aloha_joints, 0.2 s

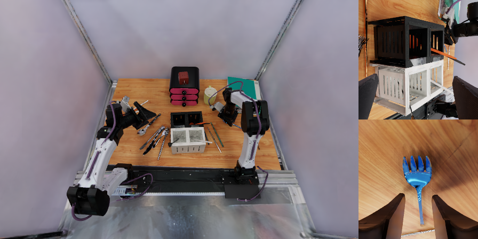R joints 5 118 83 -58 2 -50, 347 -315 20, -5 -5 -100, 82 -58 -1, 30. L joints -4 50 44 -24 33 -46, 259 175 234, 69 -59 -43, 0 -58 81, 84. Camera -183 6 943, 52 2 -86, 0 -100 -2
[-0.067, 0.880, 0.761, -0.420, 0.567, -0.798, 1.00, 0.082, 2.067, 1.448, -1.016, 0.041, -0.874, 0.36]

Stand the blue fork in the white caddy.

[-0.067, 0.880, 0.761, -0.420, 0.567, -0.798, 1.00, 0.081, 2.055, 1.389, -0.960, 0.053, -0.928, 0.37]
